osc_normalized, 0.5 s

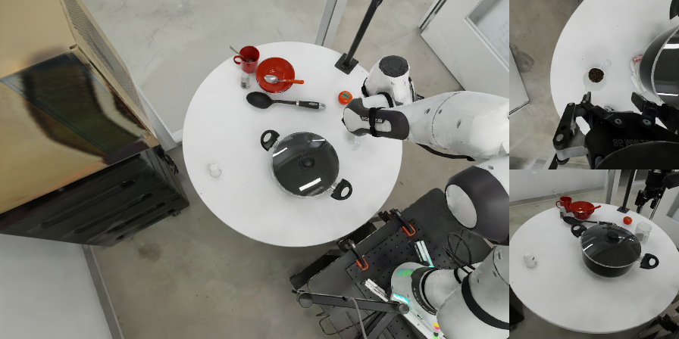R 538 -198 182, -1 -8 -100, 15 99 -8, 83. Camera 355 367 1170, 23 -15 -96, -56 -83 0

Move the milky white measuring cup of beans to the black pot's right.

[-0.004, -0.002, 0.001, 0.000, 0.000, 0.000, -1.00]
